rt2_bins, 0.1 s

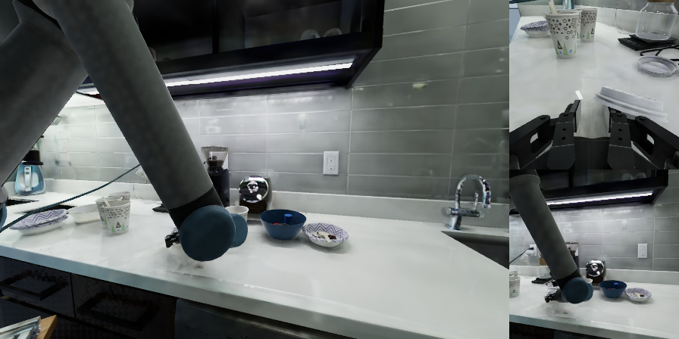R 374 298 36, -33 88 -33, 94 35 0, 30. Camera 307 -313 310, 52 85 -10, 85 -52 0

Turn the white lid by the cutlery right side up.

0 130 122 130 116 126 124 45
